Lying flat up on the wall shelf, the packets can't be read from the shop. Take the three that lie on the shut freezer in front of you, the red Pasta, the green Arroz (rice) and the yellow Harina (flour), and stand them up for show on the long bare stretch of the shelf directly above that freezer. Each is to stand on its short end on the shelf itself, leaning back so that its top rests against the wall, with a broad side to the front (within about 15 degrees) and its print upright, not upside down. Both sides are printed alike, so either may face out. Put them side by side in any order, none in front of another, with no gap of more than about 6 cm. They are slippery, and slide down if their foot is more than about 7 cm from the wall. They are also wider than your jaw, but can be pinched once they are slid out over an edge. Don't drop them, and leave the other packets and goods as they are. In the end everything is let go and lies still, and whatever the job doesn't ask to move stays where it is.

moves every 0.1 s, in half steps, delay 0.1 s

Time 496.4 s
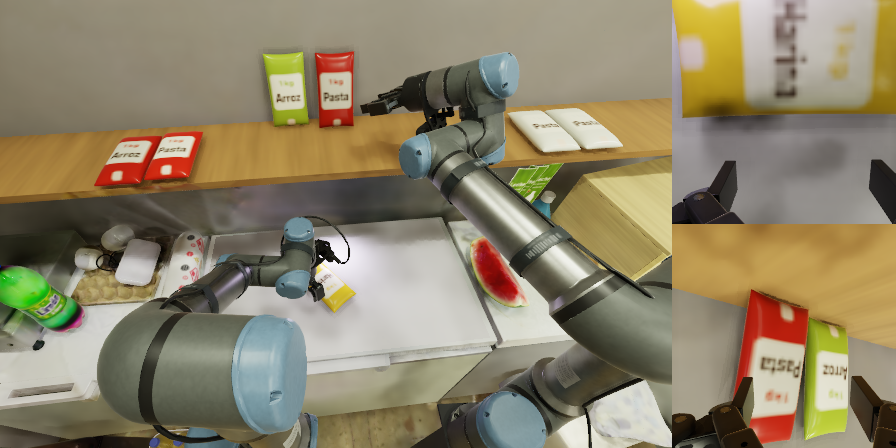C549 R522596437433547558434500425066 L478728377500600500569500428087

L504562500
L504562500
L508554503
L511546507
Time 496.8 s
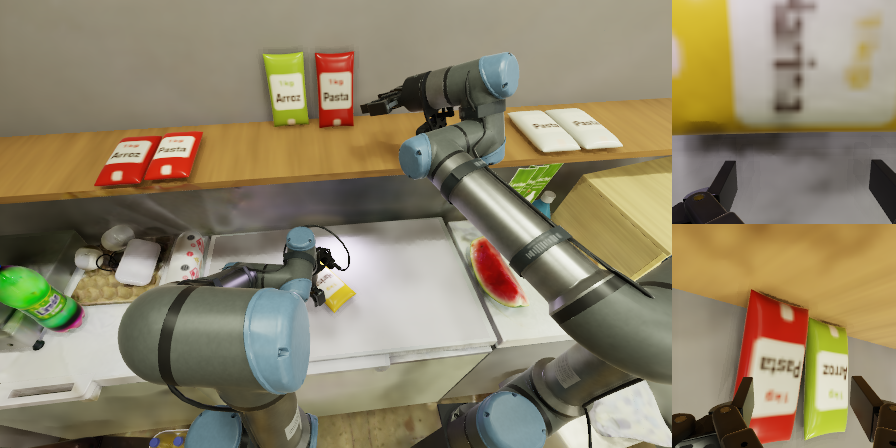C549 R522596437433547558434500425066 L478739378500600500569500428087

L515528510
L515514512
L509502509
L506502503
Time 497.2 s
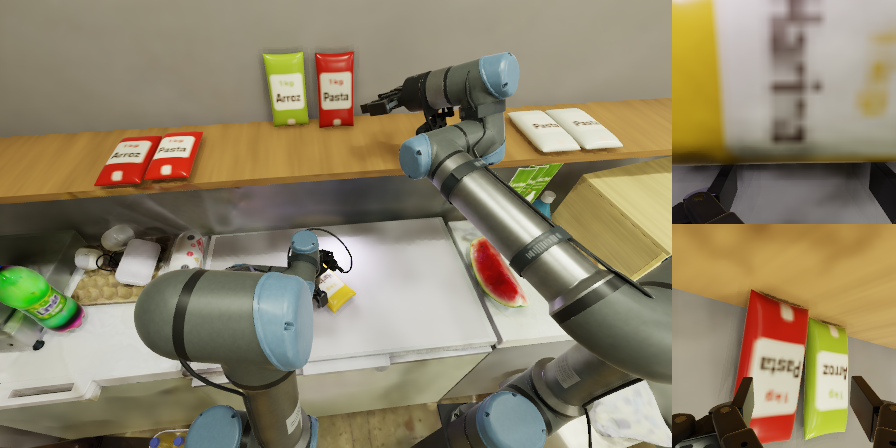C549 R522596437433547558434500425066 L480743379500600500569500428087

hold
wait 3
L508502517500514500500
L517502534500528500500
L534500556500552500500
